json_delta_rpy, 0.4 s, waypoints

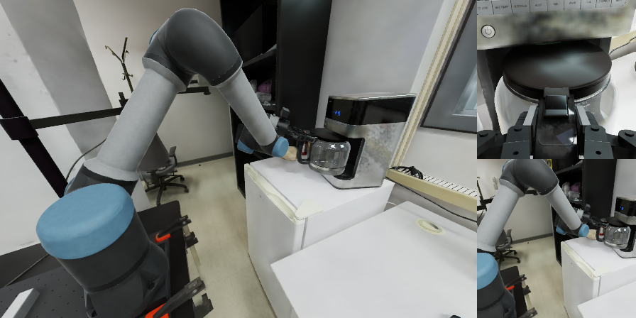R 695 170 200, 75 -55 -37, -59 -81 0, 28. Camera 162 -291 416, 35 84 -42, 91 -41 -7

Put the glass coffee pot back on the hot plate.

{"arm": {"position": {"x": 27.3, "y": -12.4, "z": -5.0}, "rotation": {"roll": -0.7, "pitch": -0.5, "yaw": 0.4}, "grip": 0.01}}
